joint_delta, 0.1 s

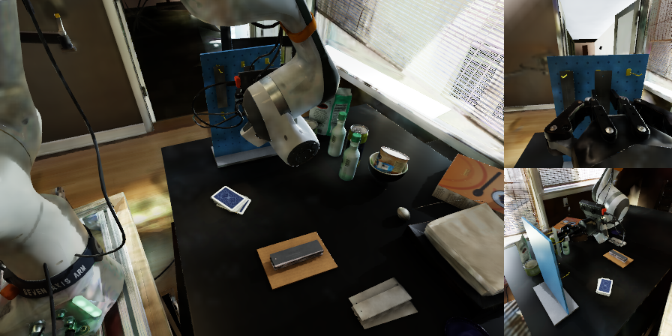R joints -12 22 12 -133 99 99 26, 532 248 302, 23 97 1, 97 -23 -1, 31. Camera 160 -400 626, 37 66 -65, 86 -51 -2

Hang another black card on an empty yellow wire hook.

R503501503502503505498469
